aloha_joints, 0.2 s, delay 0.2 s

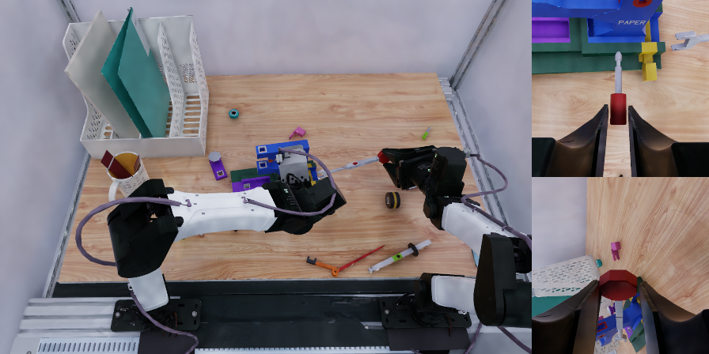R joints -5 69 24 19 -13 76, 351 -261 125, 89 15 -43, -40 -21 -89, 34. L joints -68 98 70 -32 -48 -64, 243 -21 123, 80 -4 -60, 7 -98 16, 14. Camera -200 51 920, 53 0 -85, -1 -100 -1
[-1.192, 1.713, 1.219, -0.560, -0.829, -1.116, 0.16, -0.084, 1.211, 0.419, 0.338, -0.228, 1.324, 0.40]

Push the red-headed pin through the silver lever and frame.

[-1.186, 1.785, 1.252, -0.421, -0.929, -1.150, 0.00, -0.085, 1.361, 0.279, 0.966, -0.226, 1.401, 0.00]
